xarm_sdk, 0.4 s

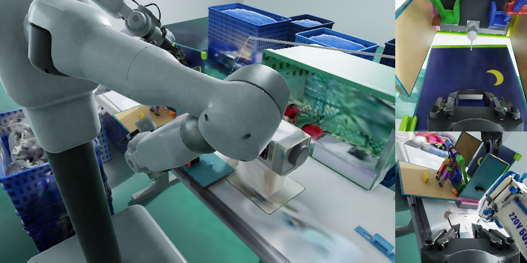R 302 -71 144, 63 65 -43, 76 -39 51, 24. L 574 238 219, 70 -3 -72, -3 100 -8, 46. Camera -124 -763 711, 50 65 -58, 80 -61 0
right.set_servo_cartesian([301.6, -71.3, 143.7, 130.0, -47.8, 104.1])
right.set_gripper_position(224)
left.set_servo_cartesian([573.6, 238.3, 218.9, -174.0, 43.8, -173.9])
left.set_gripper_position(436)

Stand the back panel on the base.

right.set_servo_cartesian([301.7, -71.4, 143.6, 130.0, -47.9, 104.1])
right.set_gripper_position(226)
left.set_servo_cartesian([564.4, 236.3, 215.6, -178.6, 44.6, -179.5])
left.set_gripper_position(0)
